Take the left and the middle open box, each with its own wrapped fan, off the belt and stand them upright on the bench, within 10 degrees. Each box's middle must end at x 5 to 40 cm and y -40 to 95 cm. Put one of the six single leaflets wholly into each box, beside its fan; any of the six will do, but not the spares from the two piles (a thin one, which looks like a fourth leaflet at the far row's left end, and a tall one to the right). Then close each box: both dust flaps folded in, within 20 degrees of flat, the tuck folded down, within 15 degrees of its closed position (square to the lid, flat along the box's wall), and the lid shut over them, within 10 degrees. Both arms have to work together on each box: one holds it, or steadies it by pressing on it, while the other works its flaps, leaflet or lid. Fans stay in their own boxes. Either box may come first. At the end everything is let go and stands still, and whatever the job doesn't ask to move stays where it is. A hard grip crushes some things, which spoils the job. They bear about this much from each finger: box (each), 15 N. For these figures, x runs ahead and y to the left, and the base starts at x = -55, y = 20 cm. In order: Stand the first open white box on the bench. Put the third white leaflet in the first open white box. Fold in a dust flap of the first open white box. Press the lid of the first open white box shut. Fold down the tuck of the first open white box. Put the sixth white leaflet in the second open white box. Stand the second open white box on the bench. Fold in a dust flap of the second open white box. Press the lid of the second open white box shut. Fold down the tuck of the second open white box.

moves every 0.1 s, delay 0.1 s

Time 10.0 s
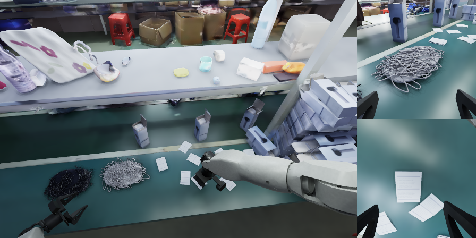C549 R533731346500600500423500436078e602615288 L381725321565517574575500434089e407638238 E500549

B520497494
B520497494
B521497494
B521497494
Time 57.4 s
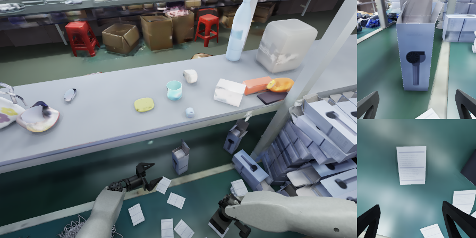C550 R546722292500600501429500430075e635614259 L474716348584518552553500415087e434650226 E500549

L501502500
hold
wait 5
R498515502 L509509507
R497529503 L518516513
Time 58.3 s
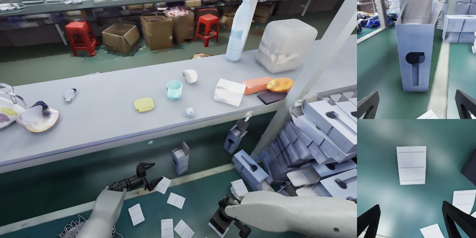C550 R546723293500600501429500430075e635614259 L474717348583518552553499415087e435650228 E500549

R496537502 L525518518500501499500
R495534500 L526514519
R495528501e485519494 L521510518
R496522503e488518492 L515509514
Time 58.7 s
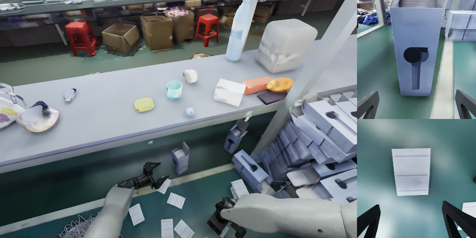C550 R545735294500600501429500430075e629619260 L482724353584517552553498415087e442650237 E500549

R498514499 L509507506
R500514495 L506506505
R500512500 L506507505
R501513501 L506509504
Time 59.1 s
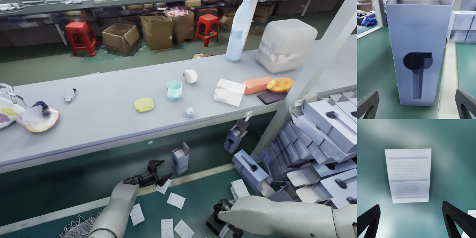C550 R544740293500600500429500430075e626623258 L486726356584517552553498415087e446648244 E500549

R499510501 L508505506
R499509500e495509493 L509503506
R499510500e496510492 L508503506
R500511497 L506504505500501501500
